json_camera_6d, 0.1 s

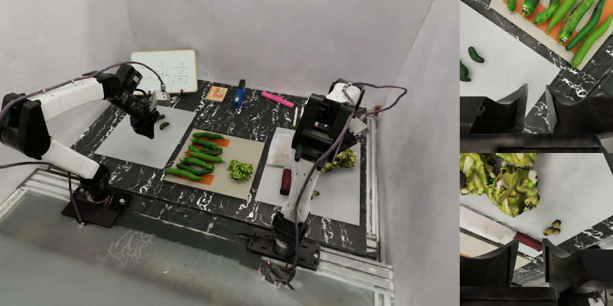R 304 8 985, 10 65 75, 42 66 -63, 40. L -268 -74 1041, 56 44 70, 30 69 -66, 28. Camera 829, -1 -69 -72
{"right": {"position": [0.304, 0.008, 0.985], "rotation": [0.901, -0.378, 0.213, 0.422, 0.655, -0.626], "gripper": 0.040}, "left": {"position": [-0.268, -0.074, 1.041], "rotation": [0.776, -0.578, -0.252, 0.295, 0.687, -0.664], "gripper": 0.028}}

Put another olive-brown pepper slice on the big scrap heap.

{"right": {"position": [0.301, 0.066, 0.961], "rotation": [0.997, -0.061, -0.057, 0.006, 0.739, -0.674], "gripper": 0.040}, "left": {"position": [-0.268, -0.074, 1.041], "rotation": [0.776, -0.577, -0.253, 0.295, 0.687, -0.664], "gripper": 0.028}}
